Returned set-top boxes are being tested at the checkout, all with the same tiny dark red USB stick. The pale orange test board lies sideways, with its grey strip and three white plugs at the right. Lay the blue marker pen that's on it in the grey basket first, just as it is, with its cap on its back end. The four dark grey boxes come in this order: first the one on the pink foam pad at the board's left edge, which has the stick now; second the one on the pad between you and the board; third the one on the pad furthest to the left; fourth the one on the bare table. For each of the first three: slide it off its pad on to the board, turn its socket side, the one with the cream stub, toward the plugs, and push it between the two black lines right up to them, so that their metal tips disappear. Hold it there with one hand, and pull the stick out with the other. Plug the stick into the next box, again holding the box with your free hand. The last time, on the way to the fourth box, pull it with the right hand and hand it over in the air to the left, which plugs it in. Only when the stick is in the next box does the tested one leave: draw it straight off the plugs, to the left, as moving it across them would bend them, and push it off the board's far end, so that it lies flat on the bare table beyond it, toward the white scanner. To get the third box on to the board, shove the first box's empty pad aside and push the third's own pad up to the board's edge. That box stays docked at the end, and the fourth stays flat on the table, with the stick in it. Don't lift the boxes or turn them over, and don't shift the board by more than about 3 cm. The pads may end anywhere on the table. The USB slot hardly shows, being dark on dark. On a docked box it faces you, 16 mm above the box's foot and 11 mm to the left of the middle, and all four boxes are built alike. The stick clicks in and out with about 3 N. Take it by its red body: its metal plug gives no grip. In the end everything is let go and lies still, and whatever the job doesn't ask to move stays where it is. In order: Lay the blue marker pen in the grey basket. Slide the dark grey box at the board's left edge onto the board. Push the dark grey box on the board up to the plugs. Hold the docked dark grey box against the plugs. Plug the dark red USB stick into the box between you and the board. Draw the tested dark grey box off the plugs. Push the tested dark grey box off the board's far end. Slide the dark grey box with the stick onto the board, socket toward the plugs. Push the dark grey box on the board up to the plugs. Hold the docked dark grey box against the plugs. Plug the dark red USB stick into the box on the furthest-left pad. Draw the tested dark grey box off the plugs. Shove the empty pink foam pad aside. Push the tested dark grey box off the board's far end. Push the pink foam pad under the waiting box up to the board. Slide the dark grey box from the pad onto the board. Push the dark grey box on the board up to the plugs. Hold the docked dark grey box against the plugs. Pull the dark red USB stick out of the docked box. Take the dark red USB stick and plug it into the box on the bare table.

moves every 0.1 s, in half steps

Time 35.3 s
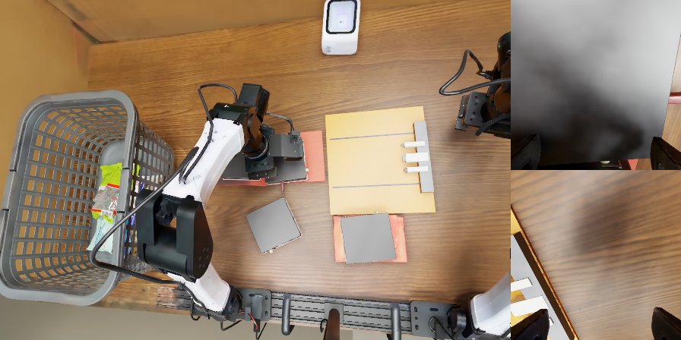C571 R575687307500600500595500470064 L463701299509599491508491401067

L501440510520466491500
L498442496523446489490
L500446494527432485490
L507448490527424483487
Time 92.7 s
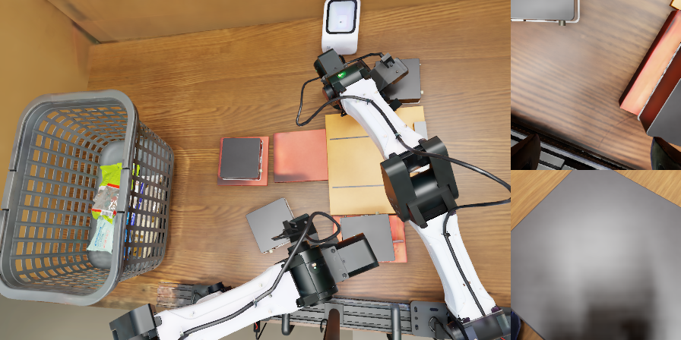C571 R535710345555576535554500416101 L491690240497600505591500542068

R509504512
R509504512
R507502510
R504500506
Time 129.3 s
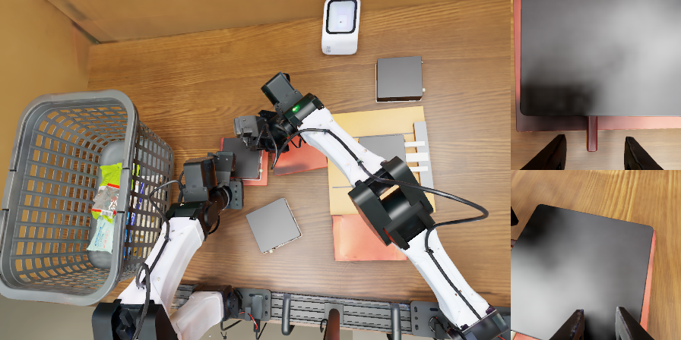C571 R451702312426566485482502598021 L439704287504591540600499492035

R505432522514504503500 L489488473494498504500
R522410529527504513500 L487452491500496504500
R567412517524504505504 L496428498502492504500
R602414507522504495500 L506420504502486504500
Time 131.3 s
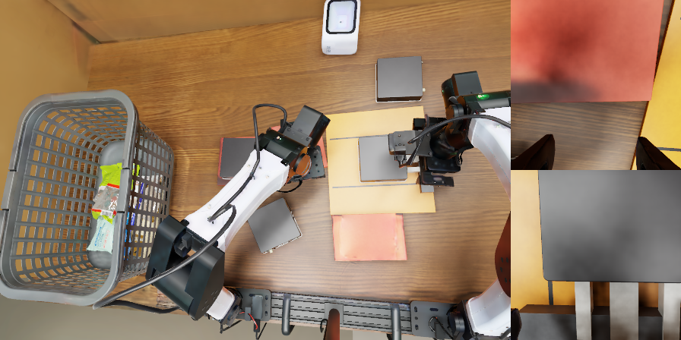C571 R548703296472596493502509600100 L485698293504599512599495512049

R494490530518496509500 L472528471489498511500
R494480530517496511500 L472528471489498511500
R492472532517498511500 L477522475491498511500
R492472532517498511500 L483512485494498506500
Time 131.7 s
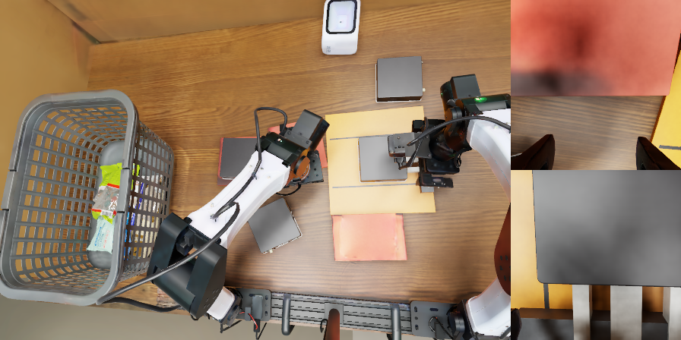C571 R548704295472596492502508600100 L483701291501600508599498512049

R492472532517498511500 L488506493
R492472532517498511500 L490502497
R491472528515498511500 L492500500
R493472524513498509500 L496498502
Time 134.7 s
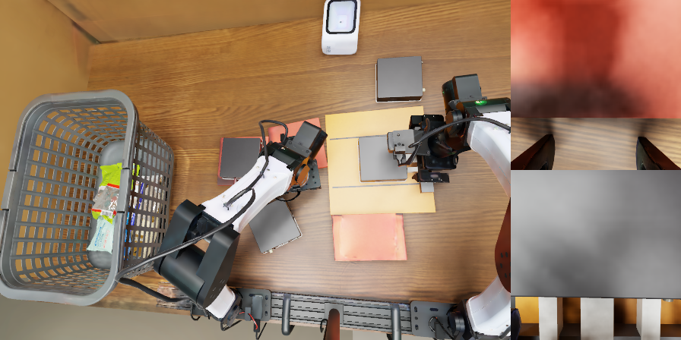C571 R547707300467595500500500600100 L481712289499600507599501512049

hold
hold
R488502501498502500486
R476502499498504498486
R466504500498504498493
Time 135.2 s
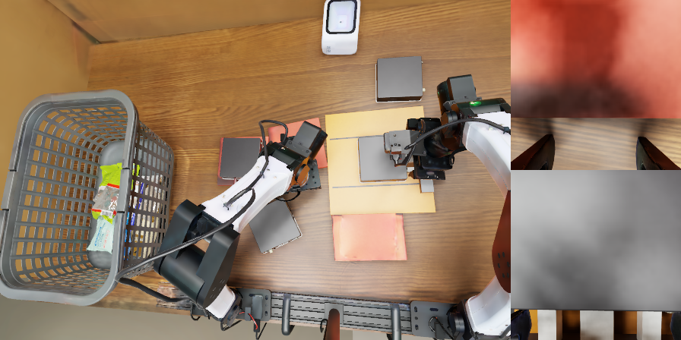C571 R545707300468595500501500600087 L481712289499600507599501512049

R462504500498506498500
R442504499
R422506498496504504500
R418504496496502506500
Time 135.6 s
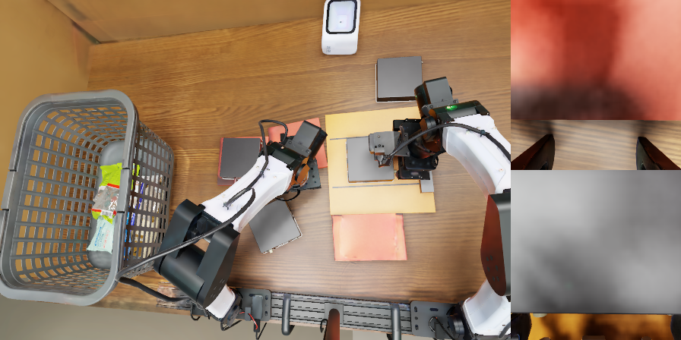C571 R537708300471596501501500600087 L481712289499600507599500512049

R422502496498500506500
R446498497498500506500
R468496500498502506500
R484496501498502506500
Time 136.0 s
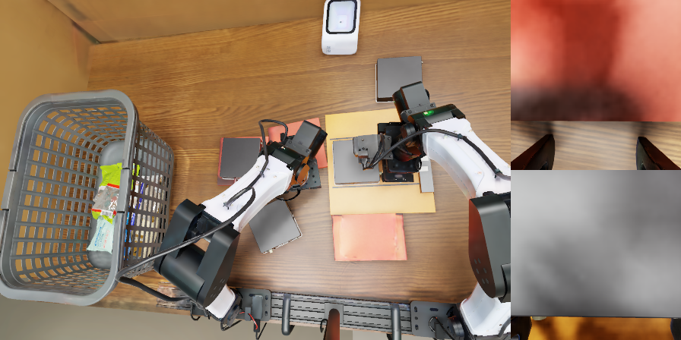C571 R530709299471596500500500600087 L481712289499600507599500512049

R486496503498502506500
R486494503498502506500
R486494503498502506500
R486494503498502506500
R488494505500502506500
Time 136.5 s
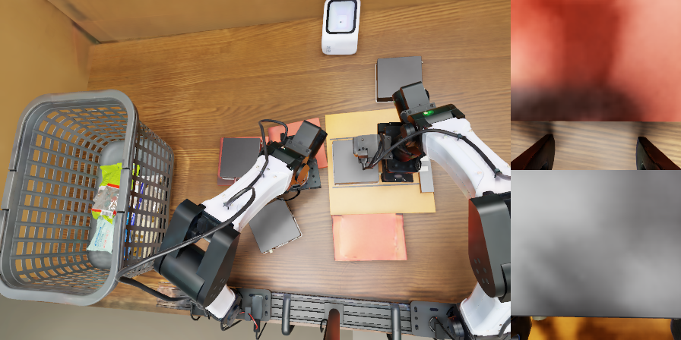C571 R530709299470595500501501600087 L481712289499600507599500512049

R488494505
R492494504
R494496506
R496496506
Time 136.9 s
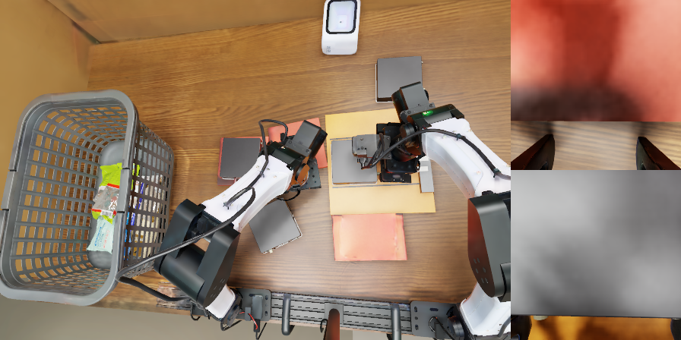C571 R529709299468595499502502600087 L481712289499600507599500512049

R498496506
R498496506
R498496504
R500498504
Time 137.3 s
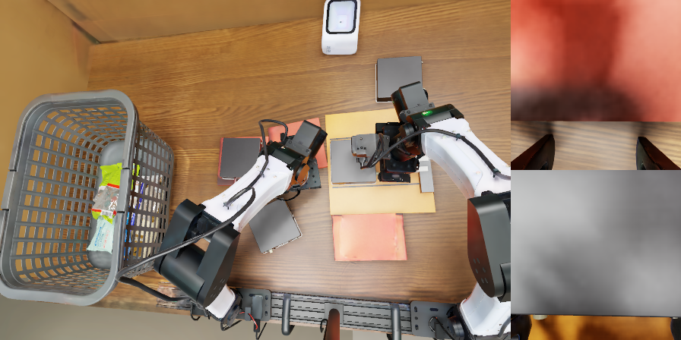C571 R528709299468595499501501600087 L481712289499600507599500512049

R502498504
R502498502
hold
R502498502
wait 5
R522476505 L503496514500502498500
R542452508504500500500 L508490530500504496500
R534434504504504500500 L503490552502508496500
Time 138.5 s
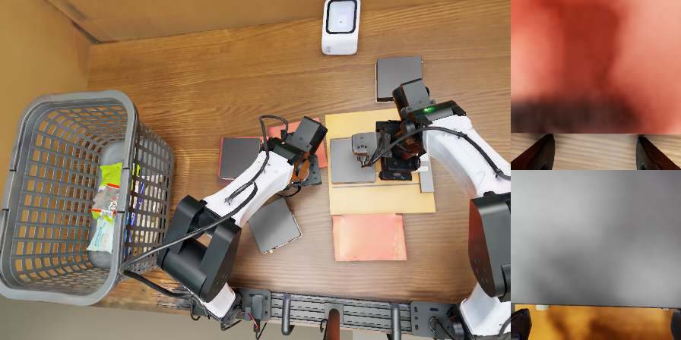C571 R530706300468595499501502600087 L481712292499600507599500512049

R522424497504510500500 L500490568502512496500
R507426488502528498500 L496490582502514496500
R501436478498546496500 L493492594504514496500
R492458464494574496500 L489494599506516498500
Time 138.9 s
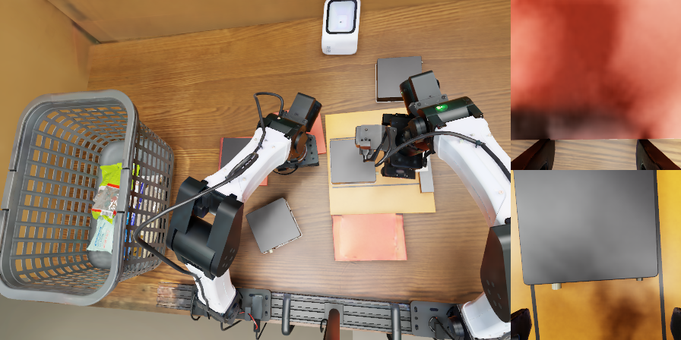C571 R529695300467594505512498599087 L481710304500600505600499508049

R489484448490596495500 L485496603506516498500
R489502444488612497491 L479500605508514502500
R491508448490620497491 L475504603510514503500
R494508454492624496489 L471504604516512505500
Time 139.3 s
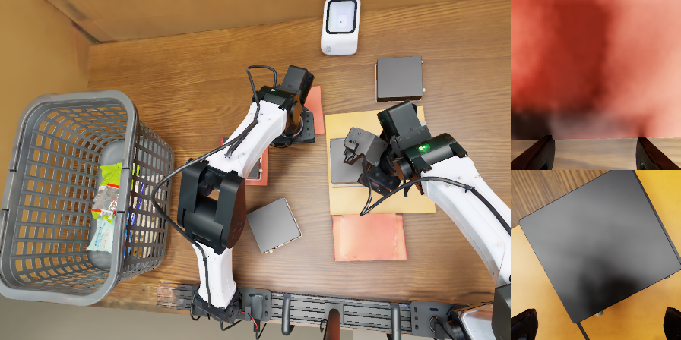C571 R522693293472594519554499584077 L480710319502600507600498503049

R498508458494628498493 L467506604520510507500
R500508460494628498495 L469508588520508507500
R504508460496628498500 L470510572516506507500
R502514466498620496500 L481490529510504507500
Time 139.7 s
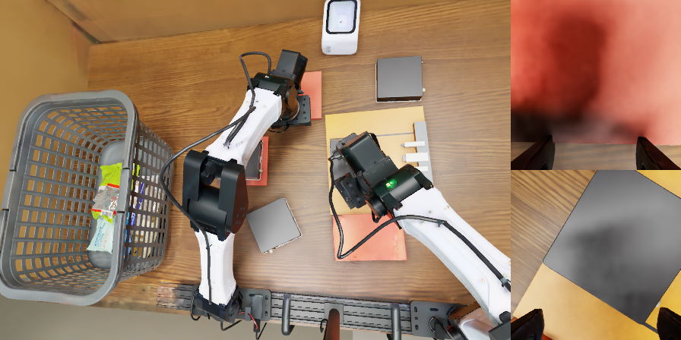C571 R514694286483595528589503546071 L478710330503599515600497499049

R505518472500614494500 L492470496504502508500
R513522475500594492500 L490430495504504506500
R513524483502574492500 L484390505508506506500
R514524499506550494500 L480384501508522502500
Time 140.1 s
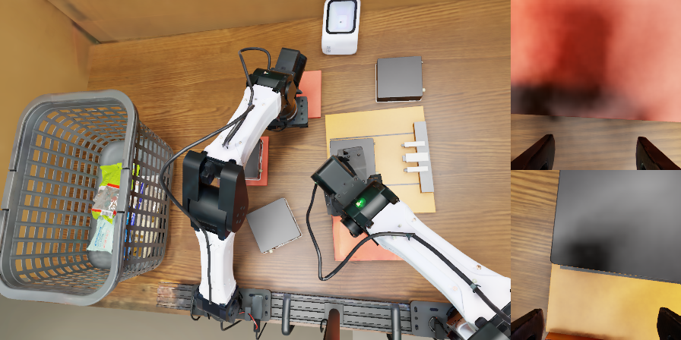C571 R510697280496596529600502510071 L476706328498599510600502497049

R515528511508534496500 L476386499510536495500
R519522515508522496500 L453410484508560496500
R526516507504516492500 L439432477508582498500
R530514500501512490500 L420452462504600500511
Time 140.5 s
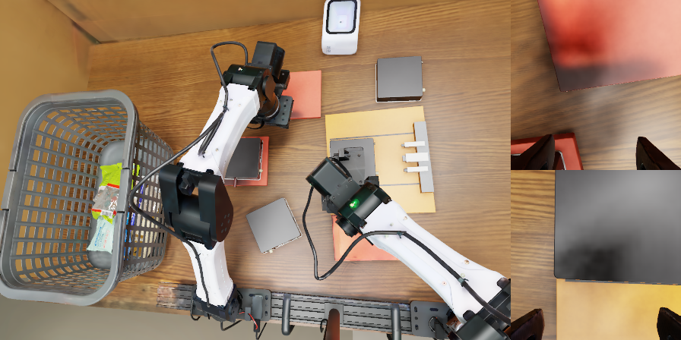C571 R509699281496595532600504501071 L466697326499599511596504472052

R528514501501510490500 L412462457502614502511
R528514499501508490500 L407464451500620502512
R528514499501508490500 L409462449500622500508
R526512499499506490500 L411462449500622500511
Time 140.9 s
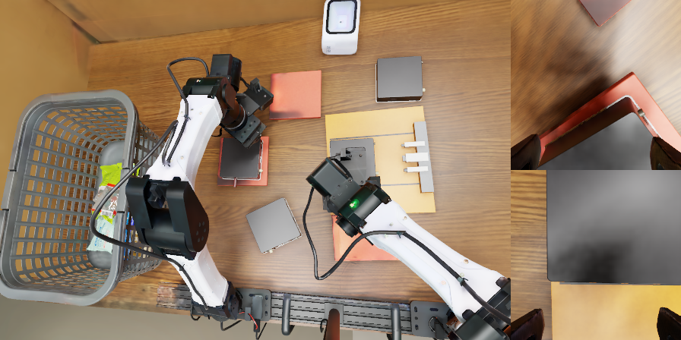C571 R510699281498595533600502499071 L447696319501600505570503428069

R522510497500504494500 L411464447500622500507
R516508497 L409468447498620502509
R510504497 L407468447498616504506
R504498502 L420476456500602502500
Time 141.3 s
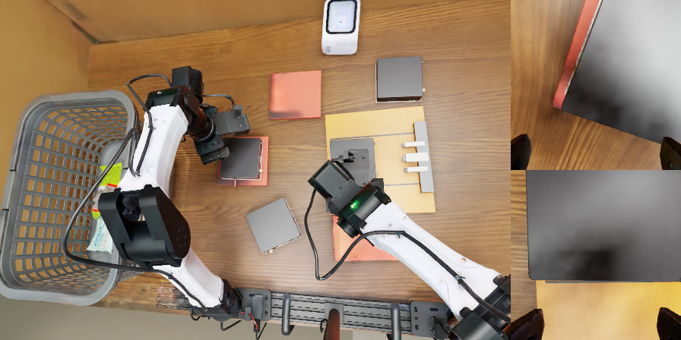C571 R512701281501595532600499498071 L430695311501600500525500403080

L430482462502588502500
L454504468502562498500
L473520473502540498500
L491528488504524498500
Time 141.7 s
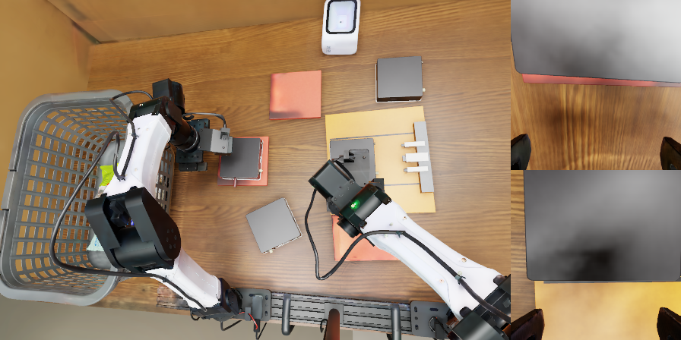C571 R512701281501595532600499498071 L421698307500600498497498400080

R498496502 L502532496506516498500
R498496502 L506520496504510496500
R498496500 L507510488500506496500
R496496500 L507502490500504496500
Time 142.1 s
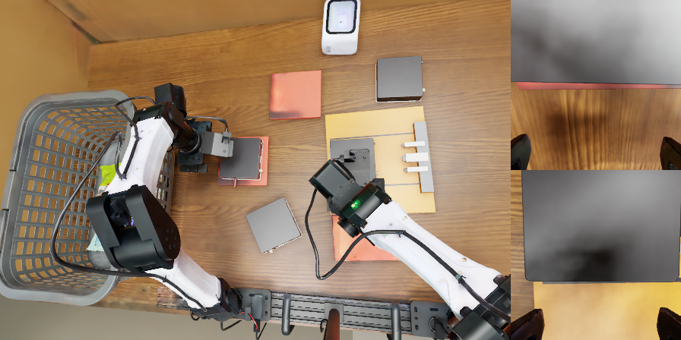C571 R512701281501595532600499498071 L420701308499600500493500400080

R498496500 L508502492
R496496500 L508502492
R498496500 L508502492
R498496500 L506498494
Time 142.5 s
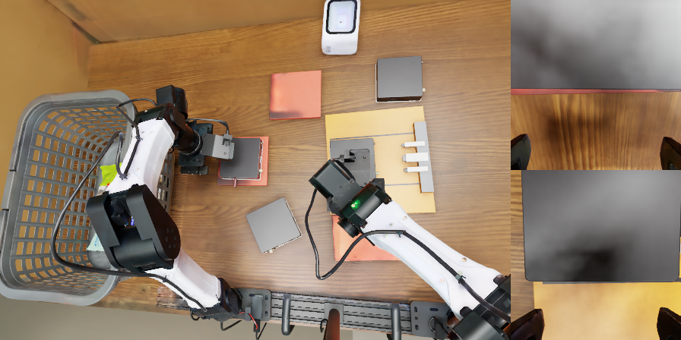C571 R512701281501595532600499498071 L421702306500600499492499400080

R498496500 L506494500
L504492502
L504492502
L502490502
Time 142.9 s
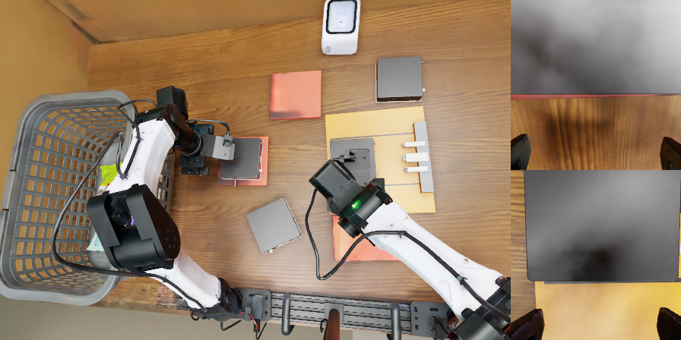C571 R512700281501595532600500498071 L421703306501600498492498400080

L502490502
L500490504
L500494502
hold
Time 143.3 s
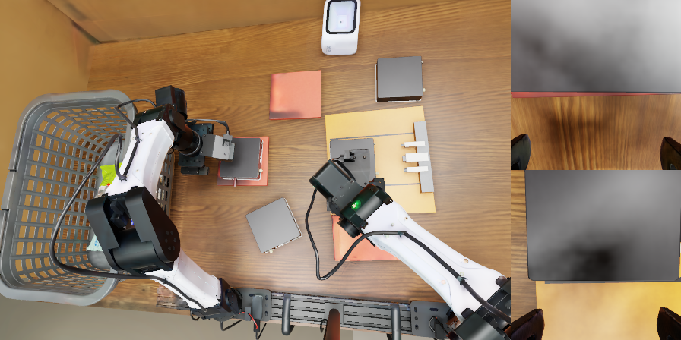C571 R512700281501595532600500498071 L421702306501600500492500400080

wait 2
R508520502500502498500 L500506494500494504500
R516540505500502496500 L499512488502490508500
R518552503 L499536486498490506500
R516560499496500492500 L499556488494492506500
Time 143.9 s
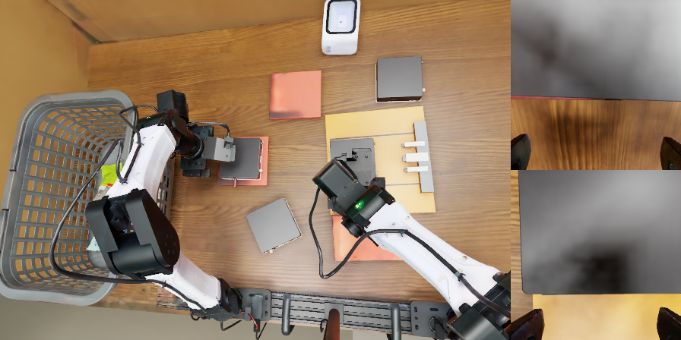C571 R512703282499594535600503497071 L421704306500600503494503400080

R507552512496498494500 L500556492494494504500
R501540524496496496500 L500554492492496504500
R502528542496496496500 L499544488490498503500
R505520558496496494500 L499536488490498503500
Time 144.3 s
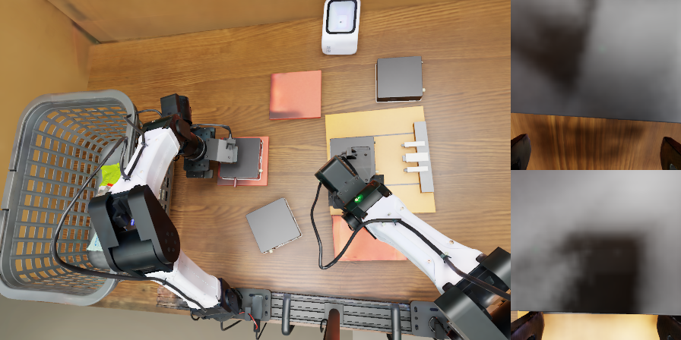C571 R513708285498595532600503498071 L421708306499600504496504400080

R502510582500496494500 L501530488490498503500
R503506594502496494500 L501528490490498503500
R501506596502494496500 L501528488490498503500
R501506596500494496500 L501528490490498503500
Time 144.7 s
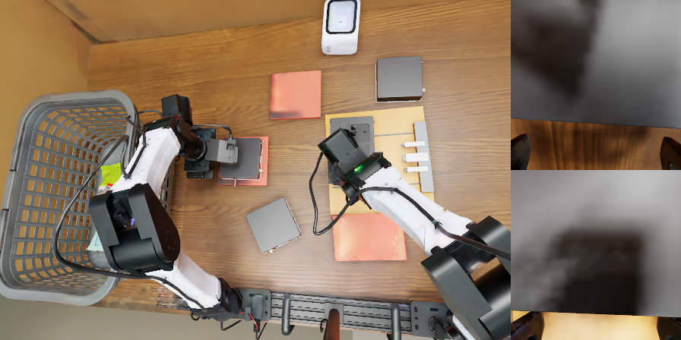C571 R513708299498594533600503498071 L421709306499600503496503400080

R501508594500494496500 L499522490492498502500
R503512594500496496500 L500512494
R501512592500496496500 L500504498
R503514592500498494500
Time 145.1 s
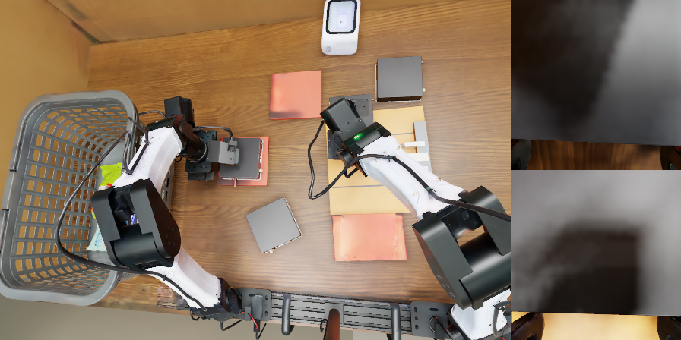C571 R514708313498594533600502498071 L420711305498600500497500400080

R503514592502498494500
R503514592504498496500
R507518590506498494500
R508522584506498494500
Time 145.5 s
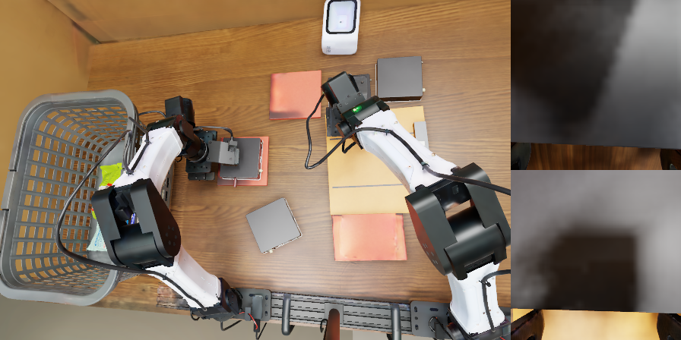C571 R514708327498593536600503498071 L421711305498600500497500400080

R503518564504498494500
R499514548502498494500
R502514530500498494500
R503516522
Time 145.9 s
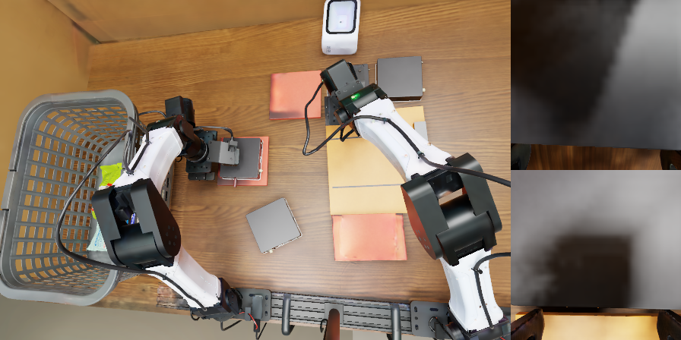C571 R513708333498593537600502499071 L421711305498600500497500400080

R505518514
R505518514
R505520512
R505518512
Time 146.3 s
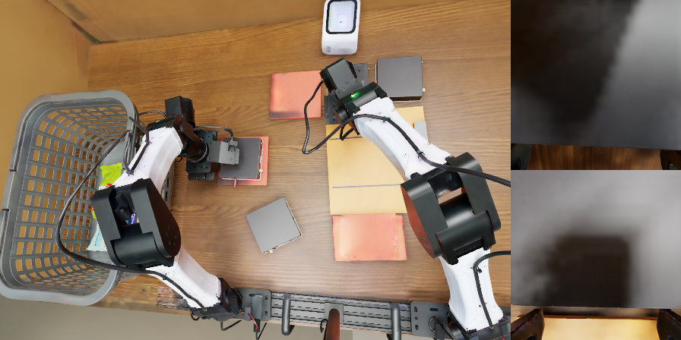C571 R513708334498593537600502500071 L421711305498600500497500400080

R507518510
R506516506
R506510504
hold
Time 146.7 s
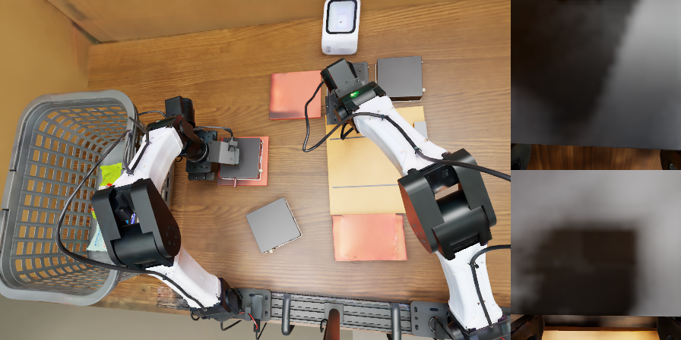C571 R514710334500593536600500500071 L421711305498600500497500400080

R498498502
R498498502
R498498502
hold
R498498502
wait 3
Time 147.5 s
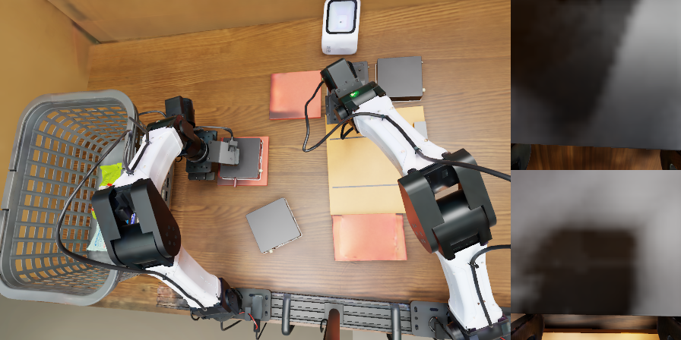C571 R514710335500593536600500500071 L421711305498600500497500400080

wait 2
R491486484502500500500 L522500499499500488500
R482474469506500502500 L542500500499498476500
R487446473 L556498497500498468500
R489416473 L560496497500498466500
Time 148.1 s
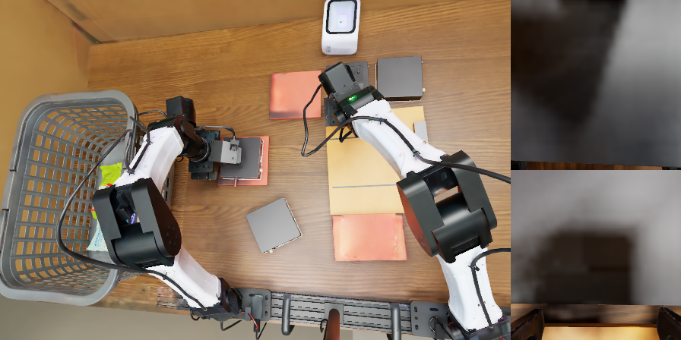C571 R514709333501593537600499500071 L424711305504600501497501400080

R510398469502500502500 L568496494500496460500
R525390471504500502500 L578496492498496456500
R540408456508500502500 L581496488498496456500
R553438435510498499500 L581498486496496456500
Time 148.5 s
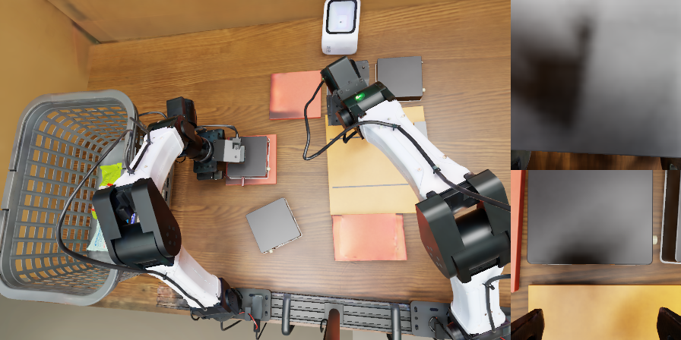C571 R516696329501592540600499499071 L430711305517598502499502400080

R572470414512498499493 L585498488496496464500
R579486402512498497493 L590500493497496472500
R586488391514496497490 L598500497495496478500
R588484389516496497492 L600500499495496482500
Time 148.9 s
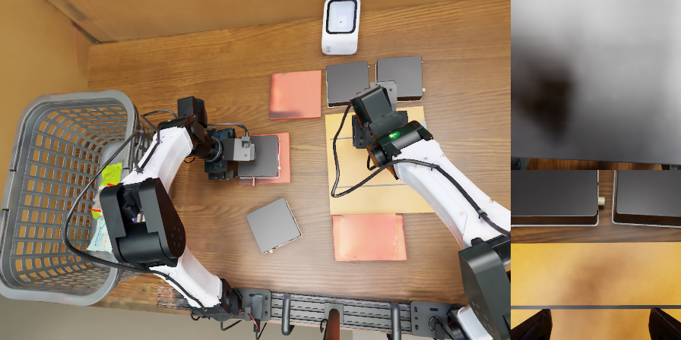C571 R528694315501587549600500499059 L440711305525597501500501400080

R590486385518494497489 L602500499495494484500
R588490385518494499493 L598500499495494486500
R584494387518494499491 L590500497495494488500
R580498392516492499493 L584500496495494488500
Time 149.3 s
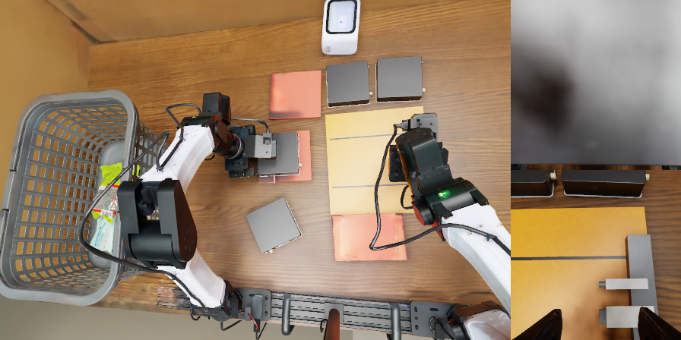C571 R544690299501579561600500498047 L453711306527596501500501400080

R571500398516492499491 L574500494495498490500
R563502405514490501494 L568500492498500492500
R548510413510488501494 L548500494498500492500
R536518420506486502500 L532500494498500492500
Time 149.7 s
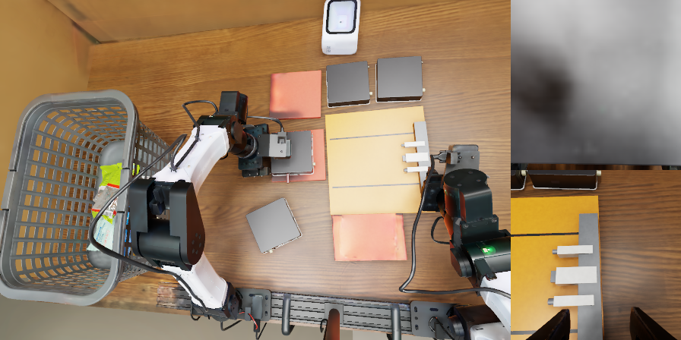C571 R557687286503571570600499496037 L461711306528596501499502400080

R525518441502490500500 L520500493496500492500
R520516457498494502500 L516500493496500492500
R508518470494494502500 L516500493498500494500
R499524474492492502500 L516500495498500494500
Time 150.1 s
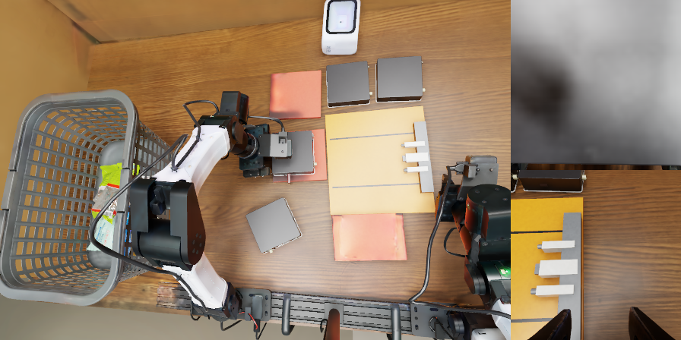C571 R561686283504569573600498496037 L461711306528596501500501400080

R491528476492492502500 L514500495498500494500
R489528477492492504500 L512500495
R491528476492494504500 L508500496
R491528476492494504500 L506500498
